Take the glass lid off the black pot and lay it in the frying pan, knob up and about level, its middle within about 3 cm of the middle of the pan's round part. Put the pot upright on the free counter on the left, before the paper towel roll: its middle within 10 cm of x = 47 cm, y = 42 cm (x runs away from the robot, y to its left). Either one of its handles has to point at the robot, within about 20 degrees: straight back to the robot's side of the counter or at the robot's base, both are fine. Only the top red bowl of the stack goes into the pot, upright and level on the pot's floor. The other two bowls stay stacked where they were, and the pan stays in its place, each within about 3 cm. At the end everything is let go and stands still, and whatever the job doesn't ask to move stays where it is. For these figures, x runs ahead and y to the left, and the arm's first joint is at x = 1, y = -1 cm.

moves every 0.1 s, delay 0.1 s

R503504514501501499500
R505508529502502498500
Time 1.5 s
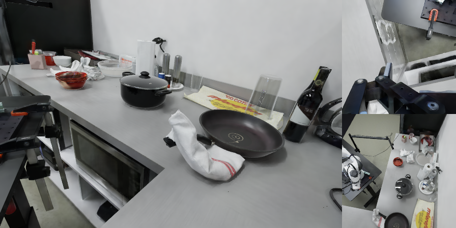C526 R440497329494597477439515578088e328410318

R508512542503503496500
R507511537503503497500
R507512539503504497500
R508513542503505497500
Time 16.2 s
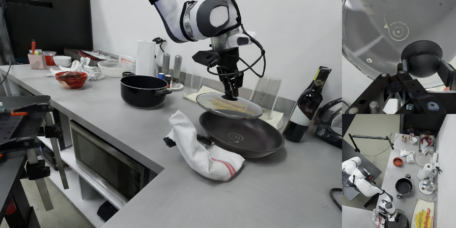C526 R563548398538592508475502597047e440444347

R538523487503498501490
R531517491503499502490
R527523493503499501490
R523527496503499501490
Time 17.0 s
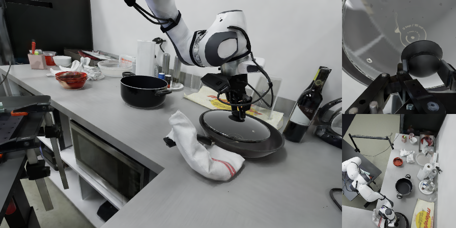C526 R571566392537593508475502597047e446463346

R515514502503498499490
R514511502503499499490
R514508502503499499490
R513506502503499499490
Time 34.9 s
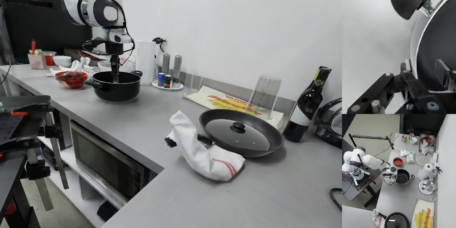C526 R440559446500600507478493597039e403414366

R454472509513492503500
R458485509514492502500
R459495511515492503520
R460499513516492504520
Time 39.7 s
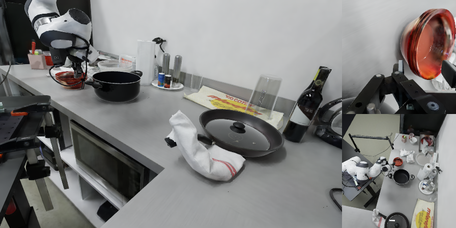C526 R380564469459574553455433559047e432441364

R493516515499500499488
R493516515
R495516514
R496517512498503502500
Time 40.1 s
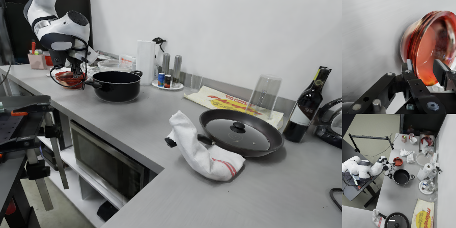C526 R378567472460576552451435558035e430442369

R496517511498504502500
R495516511498504503500
R494515511498504503500
R494515511498504503500
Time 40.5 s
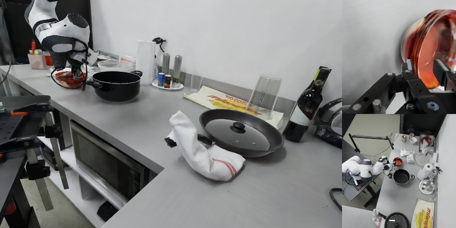C526 R377569473461576551450436558035e429443372

R495515510498504503500
R496513508498504503500
R498511506498504503500
R499509505499504503500
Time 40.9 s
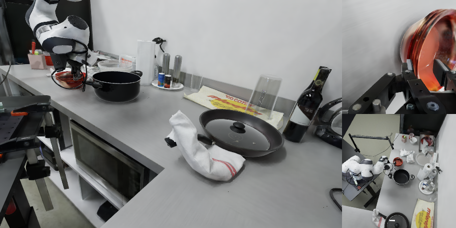C526 R376571475461577551450436558035e428444375

R499508504499504503500
R499508503499504503500
R498508503498504504500
R498507503499504503464
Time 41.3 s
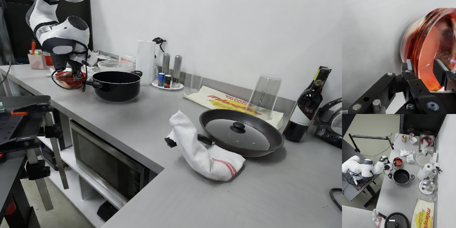C526 R376571475461577551451436559035e428445375

R498505503499503502464
R499503502500502501466
R499501501500501501476
R500499500500500500486
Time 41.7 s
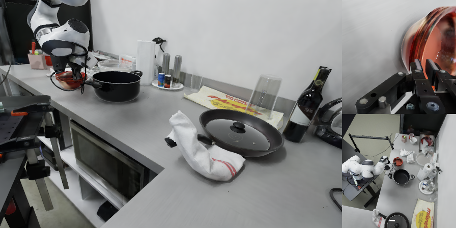C526 R376573476461576552454435561009e429448376

R501498500500500500495
R501498499500499500495
R501498499500499500495
R501498499
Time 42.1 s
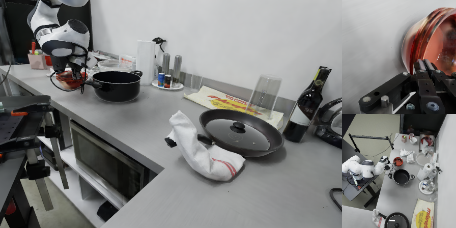C526 R376573476461576552455435561004e429448376

R501498499
R501498499
R501498499
R501498499
R501498499
R500498499
R500498499
R500498499
R500498499
R500498499
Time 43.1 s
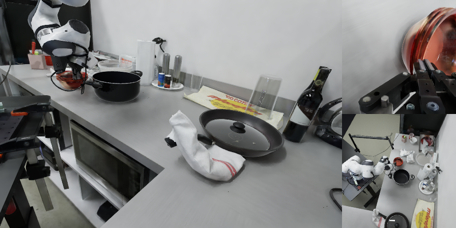C526 R376573476460576551455435561004e429448376

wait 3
R498500499
R498500499
R498500499
R498500499
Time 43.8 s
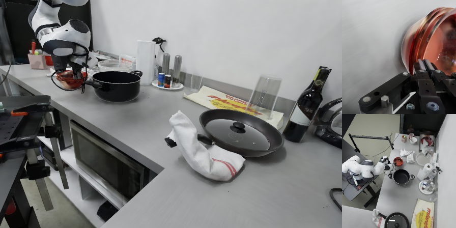C526 R376573476460576551454435561004e429447376

hold
hold
hold
hold
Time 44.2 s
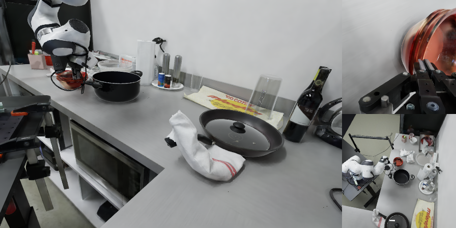C526 R376573476460576551454435560004e429447375

hold
R501486500
R501473500
R501461499
R502455497
R502467495497502500495
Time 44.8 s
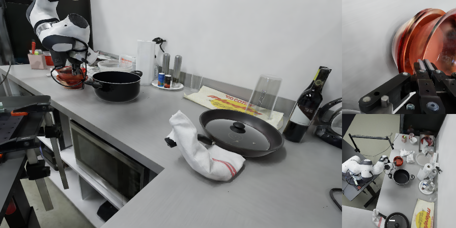C526 R375566477459575553453433558004e428444373

R502480494496503500495
R501493494496503500495
R500499496497503501495
R500500499497503501495
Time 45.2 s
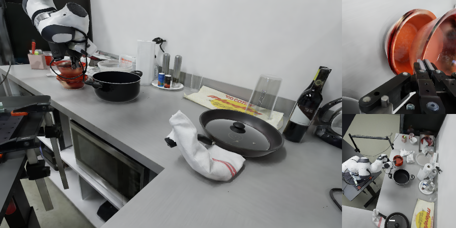C526 R376559476460576552451435558004e426436370

R501500500497503502495
R501499501498503501495
R500499502
R500499503
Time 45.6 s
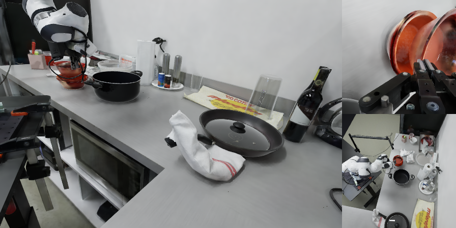C526 R376559476460576551454435561004e425436370

R499500502
R499500502
hold
hold
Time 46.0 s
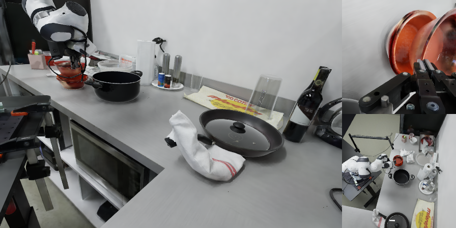C526 R376559476461576551454435561004e425435370

R501501502
R502501501
R502501501
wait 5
R509479498
R518457496499500499495
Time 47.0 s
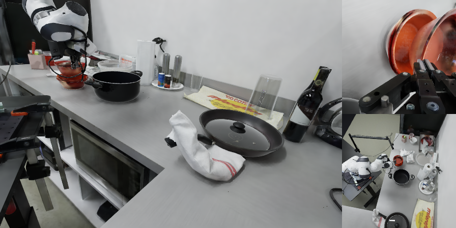C526 R376558476461576551454435561004e424433368

R536444491498500499495
R552440484496500497495
R557454478495500496495
R554468476494499496495
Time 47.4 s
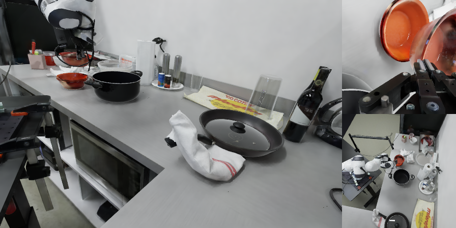C526 R386545477461577551454436561004e423426360

R547478478495499496495
R532484484496499497495
R532486487497498497495
R535487488498498497495
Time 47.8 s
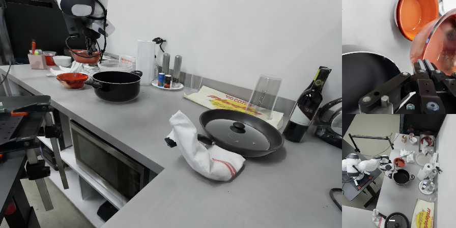C526 R401538471464580548453441565004e419419350

R542487488498497497495
R537488489498497497495
R539490489498497497495
R541492488498496496495
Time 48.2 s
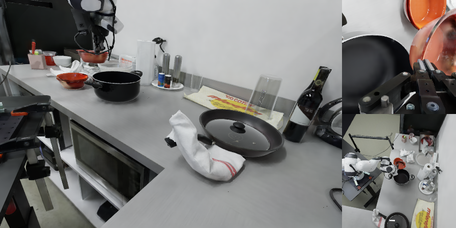C526 R412536469466582545453443568004e417416347

R546494487498496496495
R540497488498496496495
R542502488498496496495
R543506487497496496495
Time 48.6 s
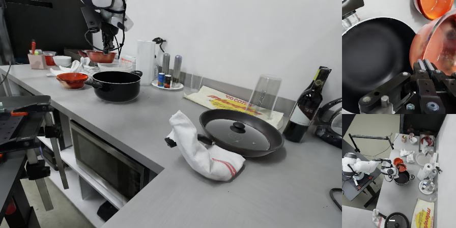C526 R424534466468584543452447569004e417416345

R547509487497496496495
R539508490497496496495
R531520494498496497495
R523531497499496497495
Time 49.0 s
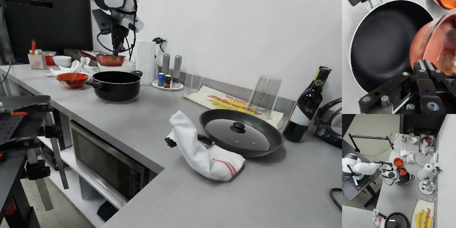C526 R436536462471587540451450571004e418417345

R520542498499495498495
R514537501500496499495
R509541505502496500495
R504546508503497500495
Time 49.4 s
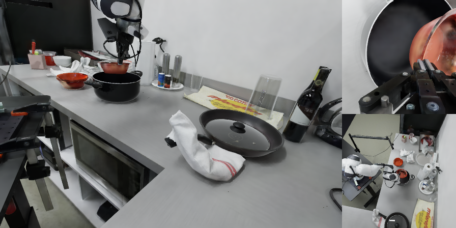C526 R441544460472589536449454573004e421420348

R501551509503497500495
R499546509503497500495
R498542510503496500495
R499537510503497500495
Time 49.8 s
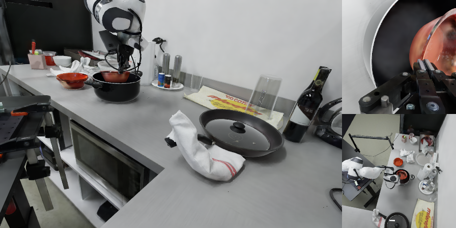C526 R441556461472589536449454573004e426426352

R500533510503497500495
R500530509503497499495
R500527507503497499495
R499524506503497499495
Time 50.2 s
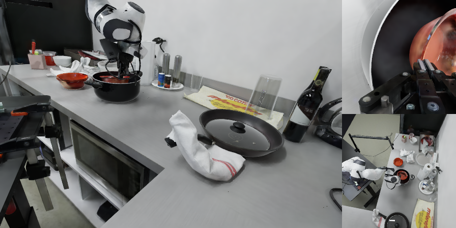C526 R440563463471589536449454573004e429431356

R499521505503497499495
R500520505502497499495
R500519504502497499495
R500519504502497499495
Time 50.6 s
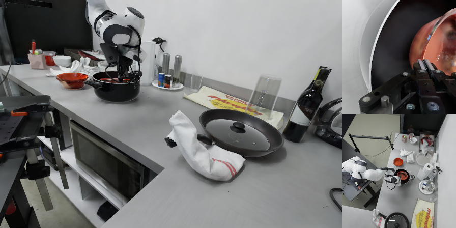C526 R439567464471588537449453573004e430434357

R499517504502497499495
R500515503503497499495
R500513503503497499495
R500511502503497499495
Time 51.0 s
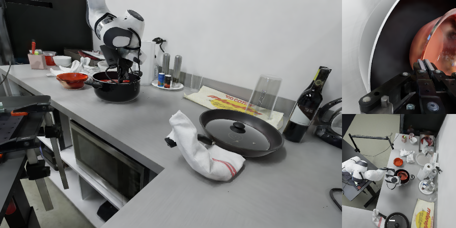C526 R439569465471588537449453573004e431435359

R500510501502497499495
R500510501502497499495
R500510501502497499495
R500509501502497499495
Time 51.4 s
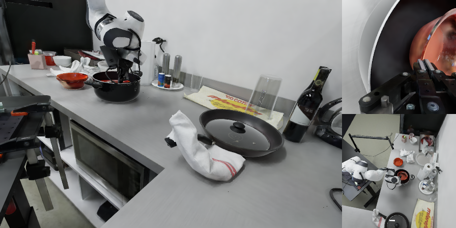C526 R439569465471588537448453572004e431436359

R500507501
R500503501
hold
R501498500
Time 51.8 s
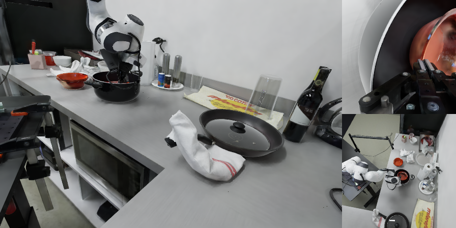C526 R439572465471588538447453570004e433438359

R500498499
R500498499
R499498499
R499498499
R499498499
R499498499
R499498499
R499498499
R499498499
R499498499
R499498499
R500498498
R500498498
R500499498
R499499498
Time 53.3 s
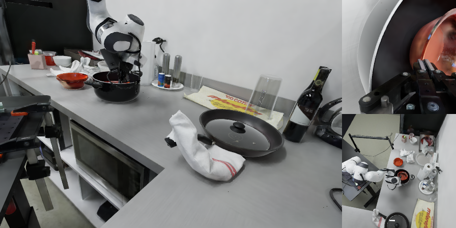C526 R440572466471588538447452570004e433438359

R499500498
R498500498
R499500498
hold
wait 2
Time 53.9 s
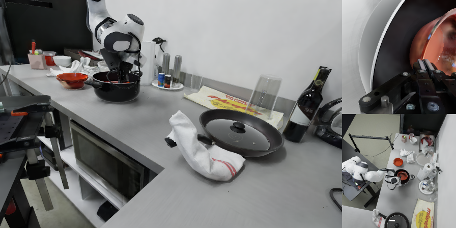C526 R439571465471588538446453570004e433438359

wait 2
R499500500500500501517
R500500500500500501517
R500500501500500500517
R500500501500500500508
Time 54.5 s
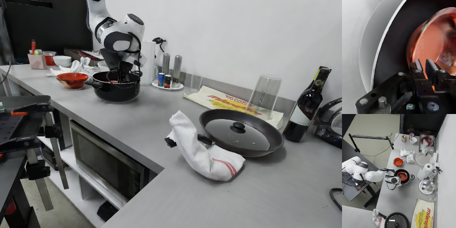C526 R439571465471588538447452570022e433438358

R500493500
R501485499
R502470497
R503458495
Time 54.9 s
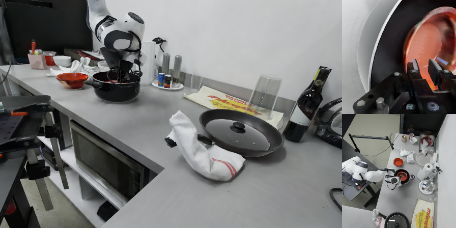C526 R439569465471588538446452569022e432437357

R506444489499501500540
R508434485499502500540
R510428480499502500540
R511427477499501499540
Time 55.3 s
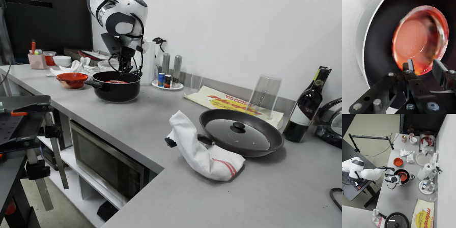C526 R442553464470587538447451569038e428428351

R507449481499500499537
R503472487499500499528
R499491493500500499519
R497499499501500500510
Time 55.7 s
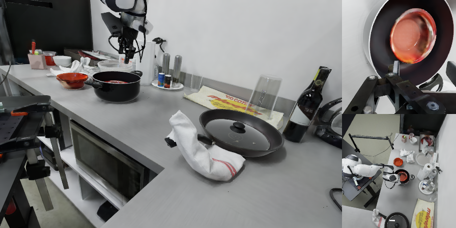C526 R444538459472589537447454571074e420418345

hold
R501499503
R503498503
R503499503
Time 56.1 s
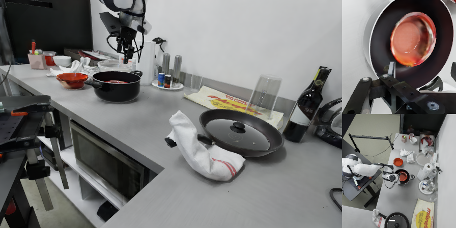C526 R443538458471588536447453571080e419417345

R504499503
R503499502
R502500501
hold
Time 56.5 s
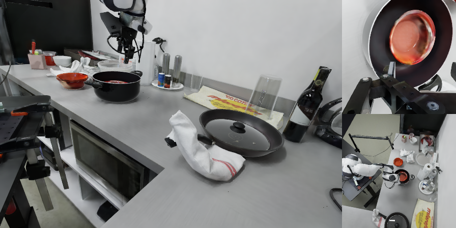C526 R444537459471588538447453570080e419417345

hold
hold
hold
hold
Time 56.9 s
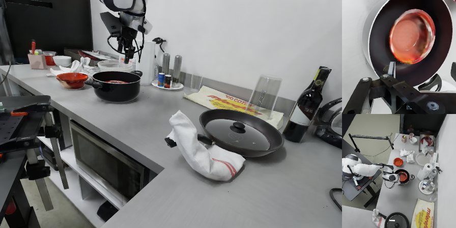C526 R444537459471588538447453570080e419417345

hold
hold
hold
hold
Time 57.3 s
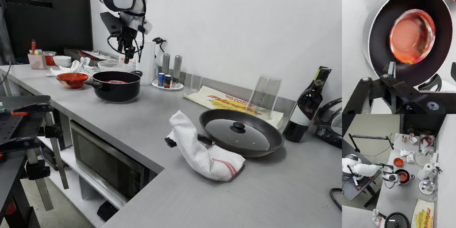C526 R444537459471588538447453570080e419417345

hold
hold
hold
hold
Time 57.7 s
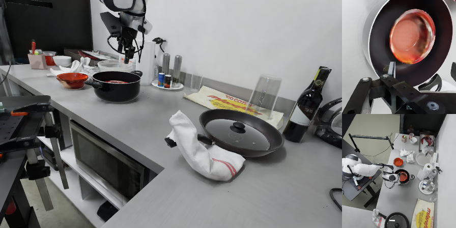C526 R444537459471588538447453570080e419417345

done
